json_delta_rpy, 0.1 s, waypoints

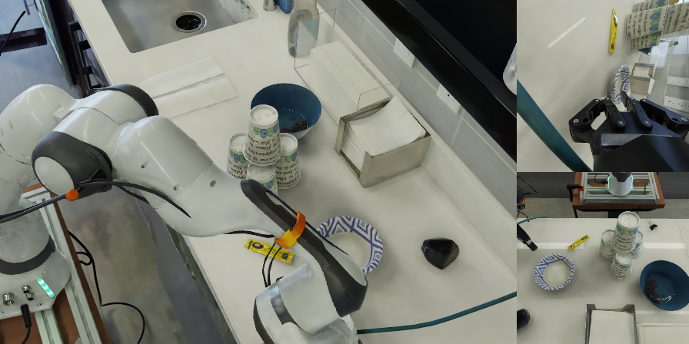R 531 -374 64, 51 62 -59, 38 46 80, 25. Camera 112 -854 1158, 29 57 -77, 90 -44 2

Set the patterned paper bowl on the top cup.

{"arm": {"position": {"x": 11.0, "y": -2.5, "z": -0.5}, "rotation": {"roll": 1.0, "pitch": -0.6, "yaw": -0.2}, "grip": 0.31}}
